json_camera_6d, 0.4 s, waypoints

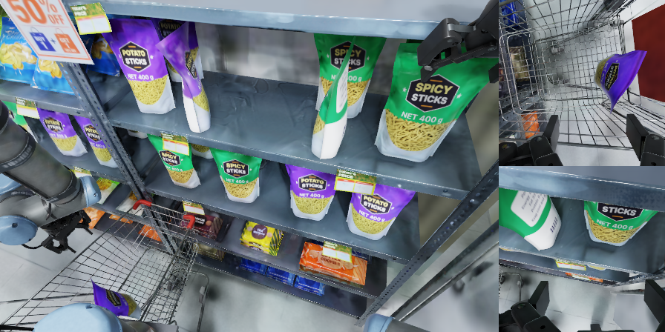R 309 -133 413, 12 23 97, 99 6 -13, 88. L -553 249 911, 17 68 71, -45 70 -56, 65. Camera 559, -6 -67 -74
{"right": {"position": [0.309, -0.133, 0.413], "rotation": [0.089, -0.971, 0.224, 0.989, 0.059, -0.135], "gripper": 0.088}, "left": {"position": [-0.553, 0.249, 0.911], "rotation": [0.877, 0.229, -0.423, -0.451, 0.696, -0.558], "gripper": 0.065}}

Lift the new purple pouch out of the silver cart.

{"right": {"position": [0.309, -0.133, 0.413], "rotation": [0.089, -0.971, 0.224, 0.989, 0.059, -0.135], "gripper": 0.088}, "left": {"position": [-0.614, 0.391, 0.998], "rotation": [0.601, 0.500, -0.624, -0.782, 0.530, -0.329], "gripper": 0.065}}
